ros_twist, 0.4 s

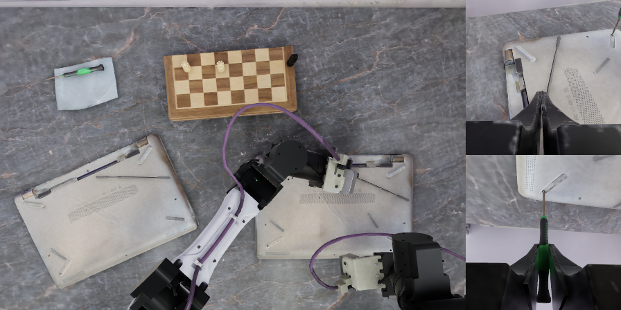R 231 -366 96, 3 -31 -95, 99 14 -2, 12. L 393 -251 59, -21 -98 -6, -98 21 0, 0. Camera 457 5 739, -3 0 -100, 0 -100 0

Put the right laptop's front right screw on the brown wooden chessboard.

right_twist: {linear: {x: -0.012, y: -0.002, z: 0.035}, angular: {x: 0.03, y: -0.05, z: 0.32}}
right_gripper: {position: 0.000}
left_twist: {linear: {x: 0.000, y: 0.000, z: 0.000}, angular: {x: 0.00, y: 0.00, z: 0.00}}
left_gripper: {position: 0.000}
